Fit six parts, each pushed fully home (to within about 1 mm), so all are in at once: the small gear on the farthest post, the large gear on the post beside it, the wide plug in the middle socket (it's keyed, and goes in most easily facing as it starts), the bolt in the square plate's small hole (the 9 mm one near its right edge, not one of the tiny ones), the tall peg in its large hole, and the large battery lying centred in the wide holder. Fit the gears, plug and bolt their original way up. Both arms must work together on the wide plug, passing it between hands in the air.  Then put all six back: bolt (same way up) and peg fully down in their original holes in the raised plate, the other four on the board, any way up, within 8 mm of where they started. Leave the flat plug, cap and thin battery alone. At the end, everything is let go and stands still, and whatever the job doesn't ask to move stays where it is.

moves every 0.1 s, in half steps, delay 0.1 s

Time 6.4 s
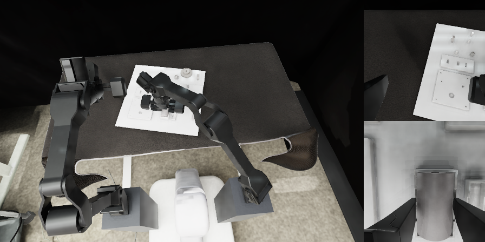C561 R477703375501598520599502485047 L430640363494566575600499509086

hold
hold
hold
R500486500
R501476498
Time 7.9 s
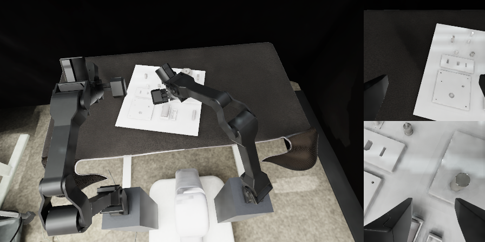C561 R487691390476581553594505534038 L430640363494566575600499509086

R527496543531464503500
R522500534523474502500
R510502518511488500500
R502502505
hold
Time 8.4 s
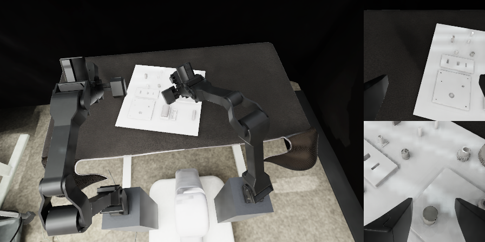C561 R491691397463571560585501553038 L430640363494566575600499509086

hold
hold
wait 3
R500522500500500500492
R499544502500500500492
R500550500
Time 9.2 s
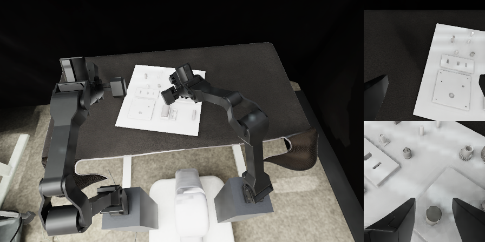C561 R491695397463571560585501552027 L430640363494566575600499509086

R500538500
R500518500500500500475
R500506500500500500475
R500502500500500500490
R500502500500500500494
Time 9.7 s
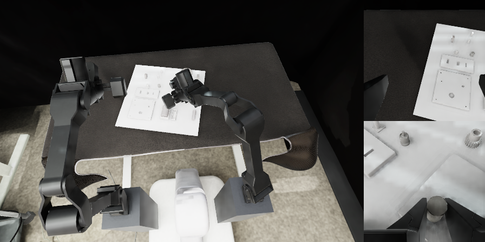C561 R490699397463571559585501553013 L430640363494566575600499509086

R501500498500500500494
R501500498500500500494
R500490500
R500480500
R499466502
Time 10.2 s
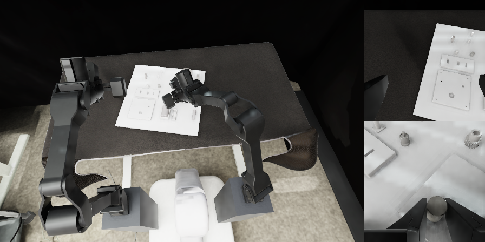C561 R490698397463571559585501553013 L430640363494566575600499509086

R498456504
R472470489499496497490
R444486473497492497490
R412500456494482495490
R394504448490476493490
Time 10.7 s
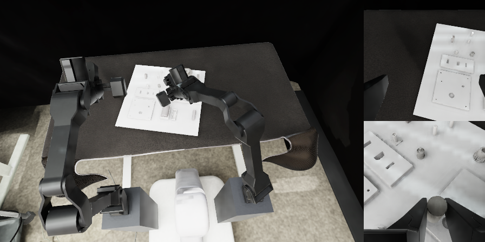C561 R481692393461573556582500557013 L430640363494566575600499509086

R387506444489474491490
R383508443489472491490
R391510446491474491490
R396510448493476492490
R423510461494484495490
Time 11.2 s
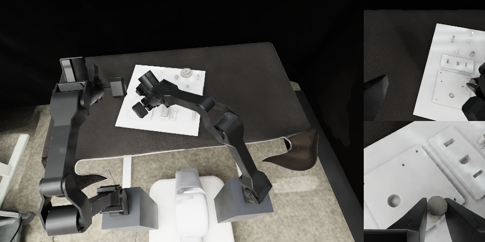C561 R453695380456581540567500574013 L430640363494566575600499509086

R444506473497490497490
R475504488
R493502497
hold
hold
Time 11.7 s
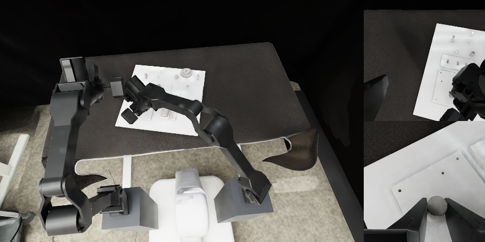C561 R446696376456582536564500577013 L430640363494566575600499509086

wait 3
R499504502497500501490
R500512500
R498512499
R498510499
R496506500499500502490
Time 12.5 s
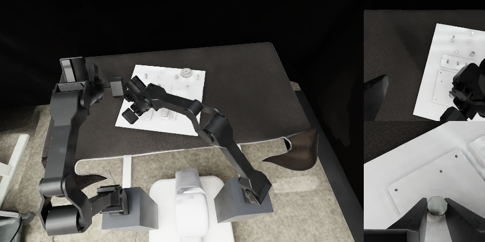C561 R447698376456582536564501577013 L430640363494566575600499509086

R496504500500500504490
R498504499505500509490
R501504498509500513490
R503504497514500517490
R506508496516500518490
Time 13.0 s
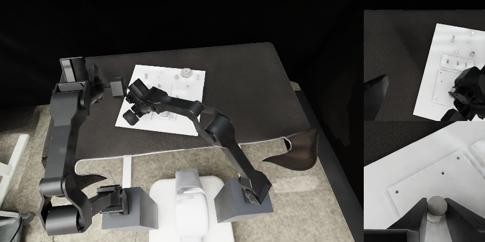C561 R446699376449576541564502577013 L430640363494566575600499509086

R502506495510498511490
R501504498
hold
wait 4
R500500500500500500515
R500502500500500500515
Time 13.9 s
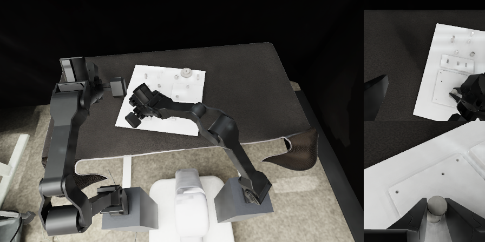C561 R447700376445571544564502577013 L430640363494566575600499509086

R500502500500500500514
hold
hold
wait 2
R500488500
R501478498
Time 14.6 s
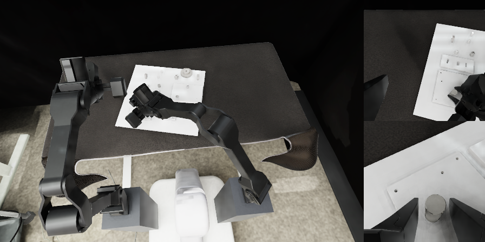C561 R447700376445571544564502577028 L430640363494566575600499509086

R501466498
R500460500
R500452500
R501446498
R531470519502506501500
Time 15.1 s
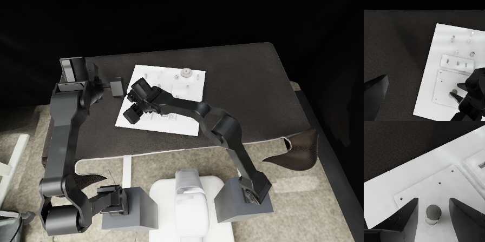C561 R447689376445571544564502577028 L430640363494566575600499509086

R560498536502512501500
R593518557504520502500
R608518567505524502500
R615514572506528505500
R615516570506530505500
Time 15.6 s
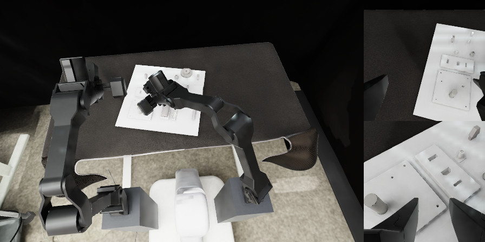C561 R469691389451568555575501566028 L430640363494566575600499509086

R614518569506530505500
R614518569507530503500
R612518568507528503500
R609518565505526502500
R583512549504518502500
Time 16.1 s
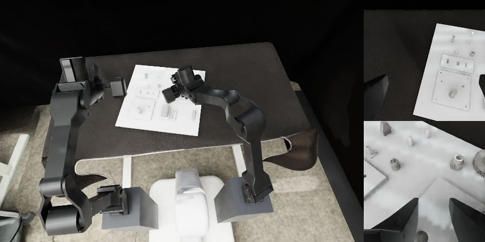C561 R497695406465563570589500545028 L430640363494566575600499509086

R558512533502510501500
R526506516
R506504505
hold
hold
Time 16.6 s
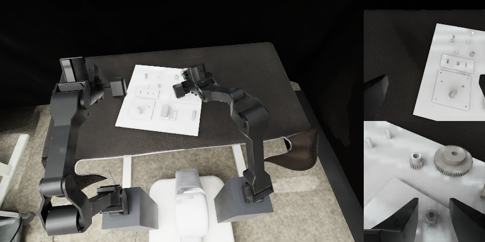C561 R504696410468562572591500541028 L430640363494566575600499509086

hold
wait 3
R499514502
R499532502
R500536500
R500528500
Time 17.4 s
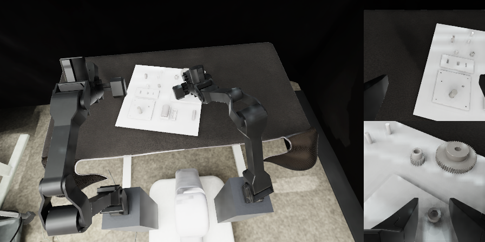C561 R504700410468562572591500541028 L430640363494566575600499509086

R500512500500500500477
R501506498500498500477
R500502500500500500491
hold
hold
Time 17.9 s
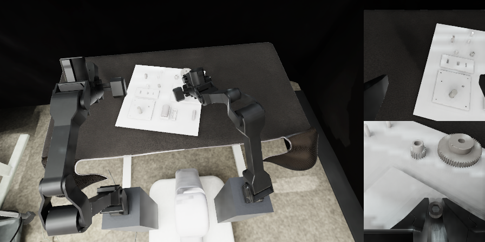C561 R503702410467562571591500541009 L430640363494566575600499509086

hold
R500488500
R500480500
R499466502
R498456504
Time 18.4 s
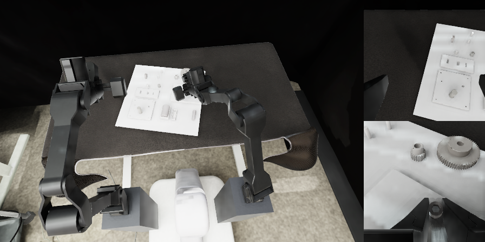C561 R503699410468562571591500541009 L430640363494566575600499509086

R469468486498494499491
R440484468495488498491
R404498445490480493491
R388502438487476490491
R379506432485472489491
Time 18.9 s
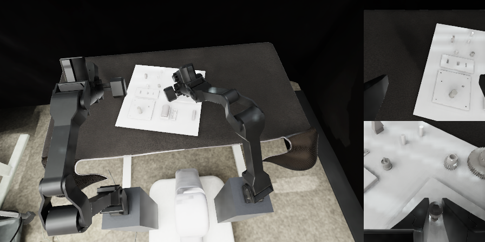C561 R487695401462568563585499552009 L430640363494566575600499509086

R379510432483470488491
R382512435485470489491
R386514437485474489491
R412512451490482493491
R440512464493488497491
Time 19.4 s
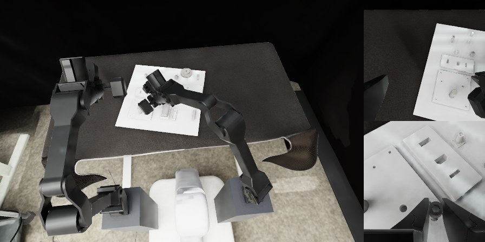C561 R459698386456578544571500571009 L430640363494566575600499509086

R472506485
R493502497
hold
hold
hold
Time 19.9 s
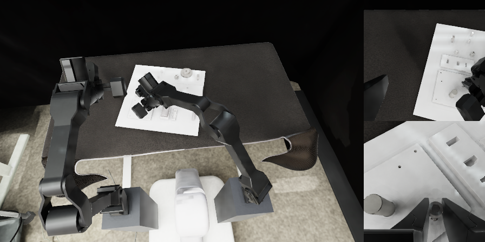C561 R456699384456579542570500572009 L430640363494566575600499509086

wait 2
R498506499499502502491
R496508500
R497510501
R497508501
R497506501
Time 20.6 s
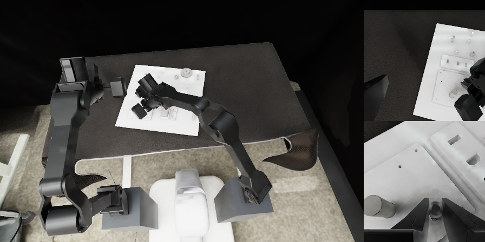C561 R456701384455579542570502571009 L430640363494566575600499509086

R498502504
R499502502502500505491
R499502502507500510491
R503502499515500516491
R503500497520500520491
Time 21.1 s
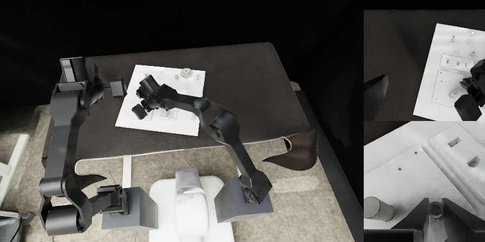C561 R455701384452575545570502571009 L430640363494566575600499509086

R504504495520500520491
R503506497518500519491
R503506497510500511491
R501506498
hold
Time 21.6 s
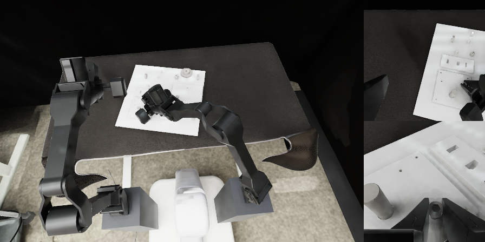C561 R456702384442561554570502571009 L430640363494566575600499509086

hold
hold
R500504500
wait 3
R500500500500500500515
R500500500500500500515
R500500500500500500514
hold
hold
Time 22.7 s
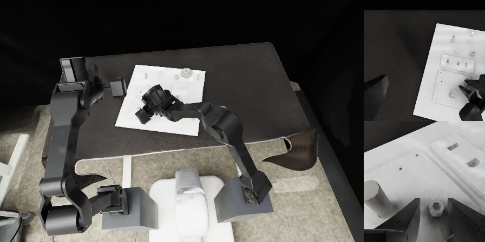C561 R456703384443562554570502572024 L430640363494566575600499509086

hold
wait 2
R500488500
R500478500
R500464500
R503460499
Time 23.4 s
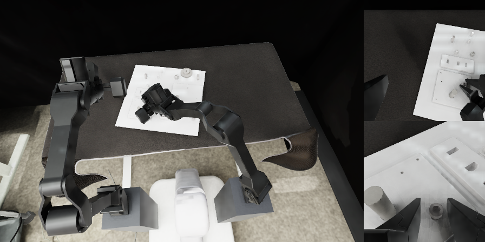C561 R456699384443561554570502572024 L430640363494566575600499509086

R526472516502506501500
R550484534504514502500
R583496555506528501500
R598502564508536501500
R606504570512542503505
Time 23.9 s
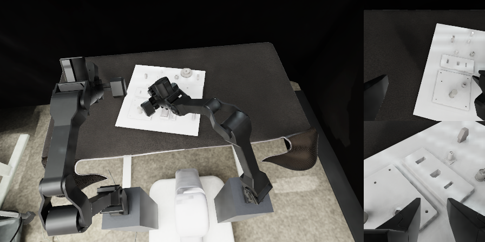C561 R469695393451558565580500560024 L430640363494566575600499509086

R610504572511546505505
R610502572513548506506
R608502571513550506500
R609506569511548505500
R607506569511546505500
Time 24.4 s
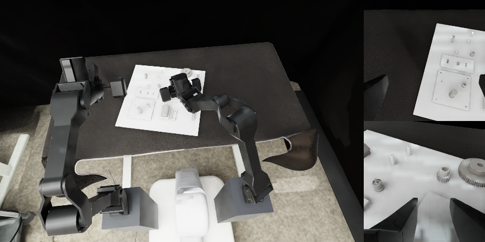C561 R496696411481549585597499523029 L430640363494566575600499509086

R602506566511540505500
R597506562509536504500
R573506547505524502500
R552504535504516502500
R524504515503506499500
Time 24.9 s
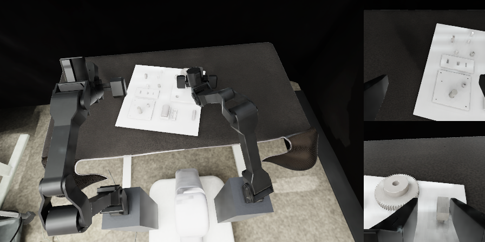C561 R516697424502543590600501497029 L430640363494566575600499509086

R506502505
hold
hold
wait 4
R500518500
R500536500500502500500
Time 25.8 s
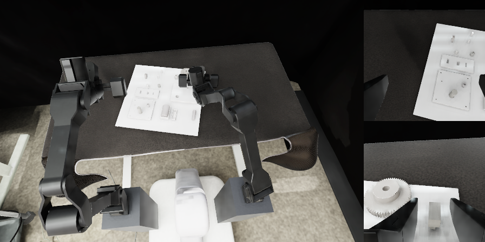C561 R517698425503541591600501496029 L430640363494566575600499509086

R500540500
R500528500
R499512502500500500471
R500504500500500500471
R502500501500500500484
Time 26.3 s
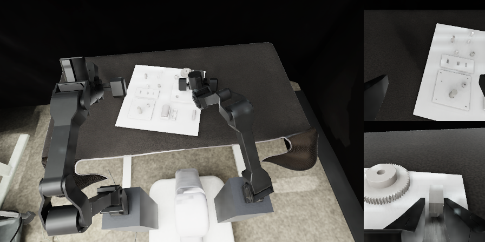C561 R517704425504541591600500495009 L430640363494566575600499509086

R502502501498500499491
R500500500500500500491
R500502500499500502491
R484492486498492499491
R464478473501484498491
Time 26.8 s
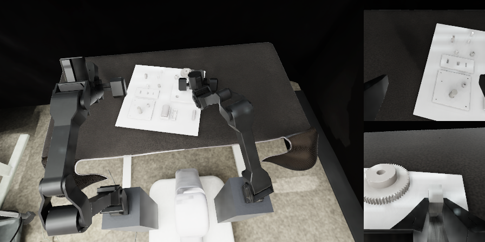C561 R517704424504542591600500496009 L430640363494566575600499509086

R430468451502464496491 L513518515495496491500
R403460434503446493491 L529536528488494483500
R392458424504434491491 L545566547475480469476
R390460424504428491491 L553584557466468458476
R391462422504426491491 L552594559459454455469
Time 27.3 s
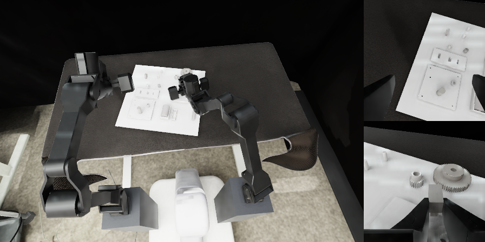C561 R495695409464541584591496541009 L437652371498578563596483524052

R389464421504426491491 L548590555456448460489
R391472422503432493491 L549586555458444468480
R396476424503440493491 L552586554458440472500
R421484442502458495491 L562582557461442480494
R442492458501474498491 L569580556462446487506
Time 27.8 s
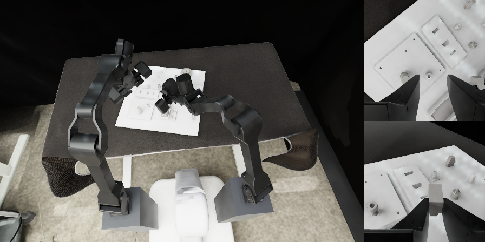C561 R472689392430543557559491580009 L449672383498594533569478569029

R472496480502488501491 L562556543472464494500
R492500494 L549536531482478496500
L524514515494492499500
L508504506
hold
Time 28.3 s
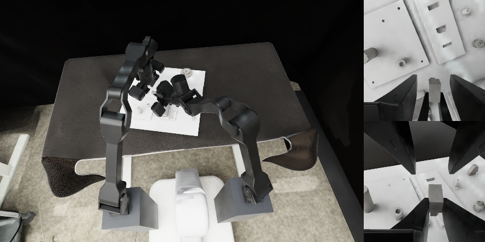C561 R467688389425543551553491584009 L461684391495599515550490586031

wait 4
L508506497498502499500
L519512493497504501500
L518520495
L512528497
L503518499498500499469
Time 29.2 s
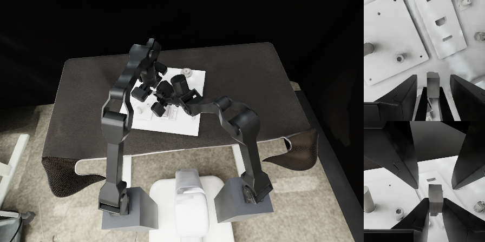C561 R467688388425543551553491585009 L463687390495599514553491585031

L500506500500500500469
L500498500500500500483
L500500500500500500492
L500500500500500500492
L501498498500500500492
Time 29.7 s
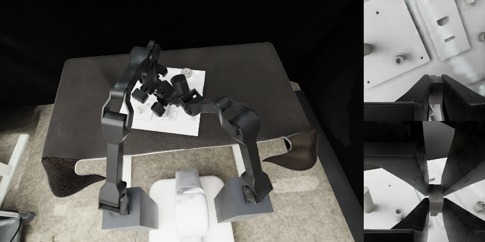C561 R467688388425543551553491585009 L463688390495599513552491585009

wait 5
R500500500500500500517
R500500500500500500517
R500500500500500500516
hold
hold
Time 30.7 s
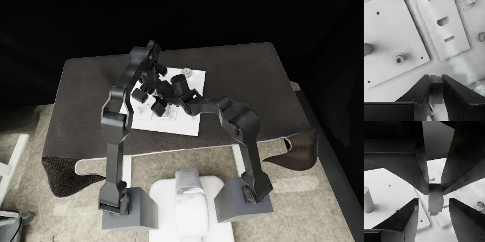C561 R467688388425543551553491585027 L463688390495599514552491585009

hold
R517492488
R535484476
R556478473498504499500
R568480472497506497500
R593478470493512497500 L494508508500512500492
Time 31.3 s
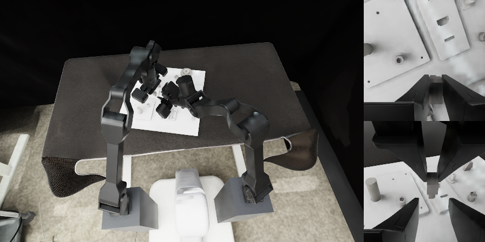C561 R476684383427544552554492583027 L463688390495599514552491585009

R613476468489518495500 L489512519501526503492
R622474468487524494507 L486518526502546505492
R621472465485526493507 L482518529502560505492
R621468465485528493510 L481520531503568508492
R622468468485530493505 L484518530505570509492
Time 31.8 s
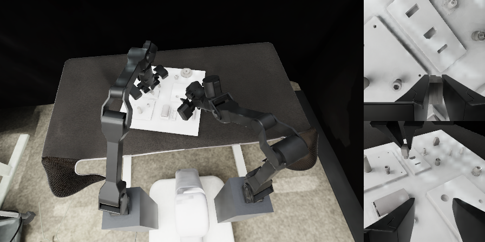C561 R506676375441553560569496572034 L459692396498599516581492557009

R625474467485528493500 L482520529506570511492
R625476467485526493500 L485518528506572511492
R621482467487524494500 L485522528505568509492
R614486466489520495500 L484522530507564510492
R587492474493514497500 L487520525505548509492
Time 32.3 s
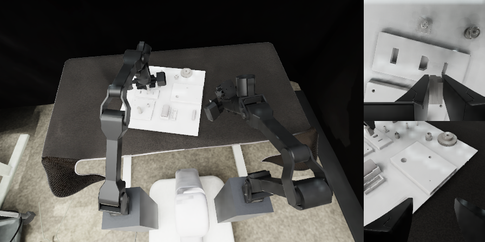C561 R536670367458563565584500555038 L455698403502598520600497501009

R563498482495510496500 L491516520504534506492
R528498491 L495508511501516503492
R510500498 L497502503
hold
hold
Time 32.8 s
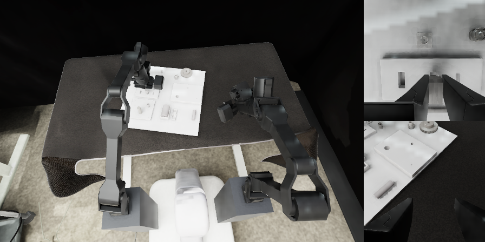C561 R544670365461565565586500551038 L454701405503598520599500486009

hold
hold
L502504501
L504510502
L500512500
L500508500
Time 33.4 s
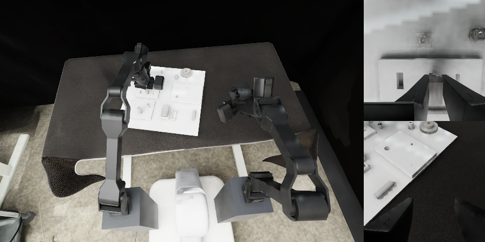C561 R544670365461565565586500551038 L454702405503598520599500486009

L500510500
L500508500
L500512500497502501492
L501514503496502500492
L500510500
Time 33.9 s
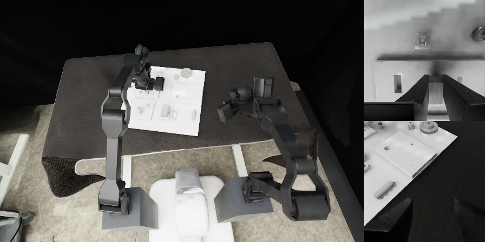C561 R544670365461565565586500551038 L454704405503598519599500485009

L500506500
L500502500
hold
L501504498
hold
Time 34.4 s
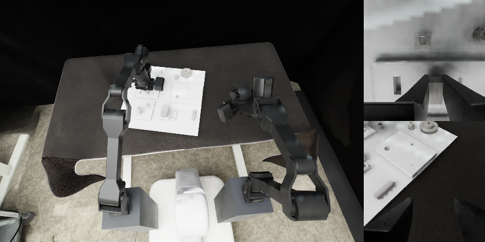C561 R544670365461565565586500551038 L454704405503598519599500485009

hold
L500502500499498502516
L501502498499500502516
L500502500500500500515
hold
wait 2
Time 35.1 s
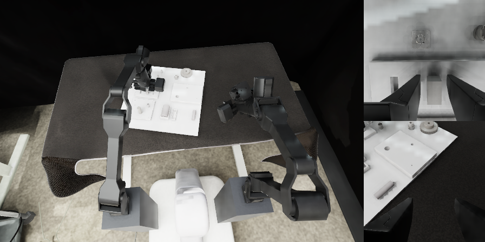C561 R544670365461565565586500551038 L454705405503598518599500485024

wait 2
L501490498
L499480497
L501466498503500499500
L500456500509500500500
L529468522517504497500
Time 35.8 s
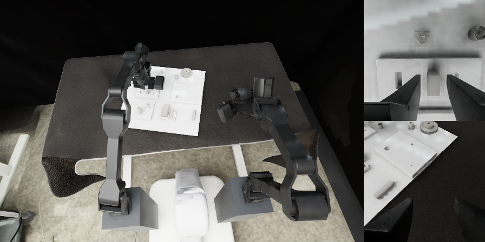C561 R544670365461565565586500551038 L454699405503598521599500485024

L561482541523506493500
L595490563540512490509
L613496575555516485509
L618500578559516485506
L615502576559516485500
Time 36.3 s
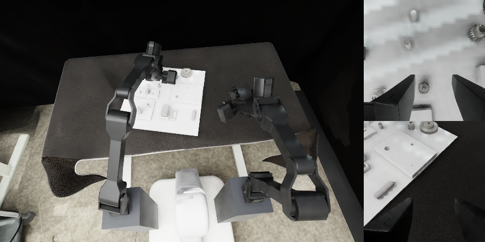C561 R544670365461565565586500551038 L477697420515583554597498475034

L584504558543510489500
L559508540526506492500
L528506520510502498500
L510504507
hold
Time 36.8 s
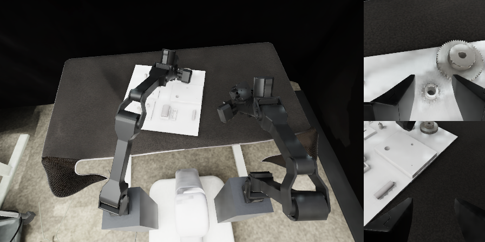C561 R544670365461565565586500551038 L491698429523568569595499469034

hold
hold
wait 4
L498516499
L500530500
L497532501
